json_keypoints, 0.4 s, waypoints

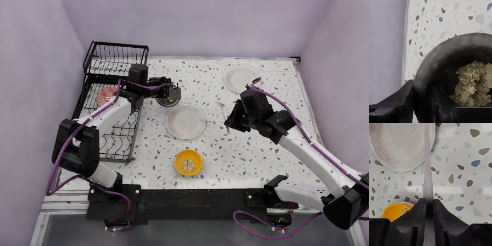R 235 -121 191, 61 31 -73, -4 -90 -43, 10. L 406 115 188, 58 -69 -43, -67 -11 -73, 17. Camera -195 32 942, 49 1 -87, 4 -100 1
{"right": {"points": [162.1, -158.7, 278.4, 235.6, -107.3, 197.2, 234.3, -134.6, 184.4]}, "left": {"points": [335.7, 197.5, 240.5, 393.0, 113.0, 174.8, 418.0, 116.9, 202.1]}}

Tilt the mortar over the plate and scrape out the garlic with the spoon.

{"right": {"points": [142.8, -181.6, 304.3, 195.6, -106.3, 226.6, 197.7, -122.4, 215.0]}, "left": {"points": [338.4, 195.6, 247.1, 404.6, 110.8, 193.1, 417.1, 113.1, 208.5]}}
